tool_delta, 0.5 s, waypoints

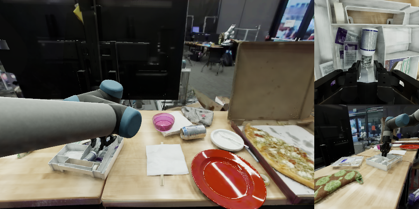R -241 467 494, -33 94 5, -93 -33 17, 26. Camera 518, 1 47 88, 100 -3 0

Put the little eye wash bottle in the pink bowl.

R505498515499500500501
